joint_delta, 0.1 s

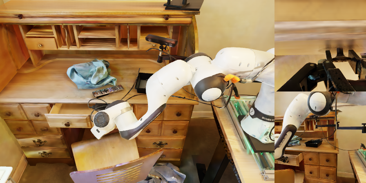R joints 6 78 -7 -57 -38 126 -61, 735 -95 -99, 2 -59 -81, -100 -3 0, 33. Camera 557 660 788, 3 -77 -63, -100 -4 0

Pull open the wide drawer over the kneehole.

R503482525482517506497467
